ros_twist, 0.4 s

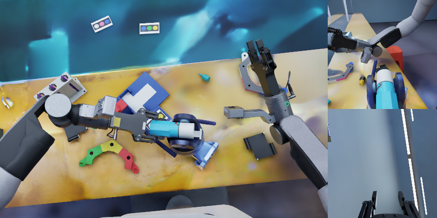R 453 -244 242, 83 31 47, -44 -17 88, 41. L 277 26 161, -21 -91 -35, -98 21 2, 42. Camera 151 -13 854, 25 3 -97, -9 -99 -6

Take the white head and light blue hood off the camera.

right_twist: {linear: {x: -0.013, y: 0.013, z: -0.002}, angular: {x: -0.14, y: -0.05, z: 0.08}}
right_gripper: {position: 0.040}
left_twist: {linear: {x: 0.001, y: 0.002, z: 0.021}, angular: {x: 0.00, y: 0.00, z: 0.00}}
left_gripper: {position: 0.000}
